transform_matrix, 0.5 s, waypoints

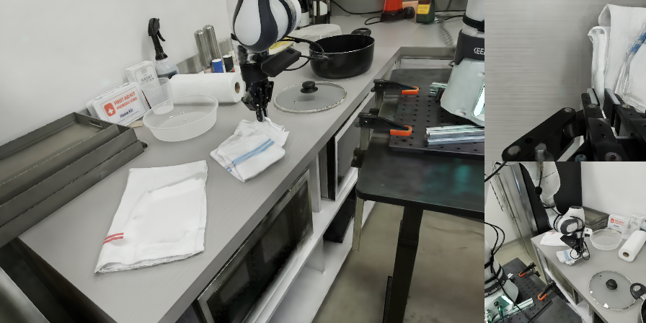R 499 -34 66, -2 0 -100, 19 98 0, 9. Camera 117 720 476, 45 -71 -55, -89 -43 -17
matrix: -0.981 0.191 -0.024 0.499 0.191 0.981 0.001 -0.034 0.023 -0.004 -1.000 0.066; gripper: 0.009

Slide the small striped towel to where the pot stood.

matrix: -0.984 0.178 -0.004 0.507 0.178 0.984 0.001 -0.064 0.004 0.000 -1.000 0.032; gripper: 0.000
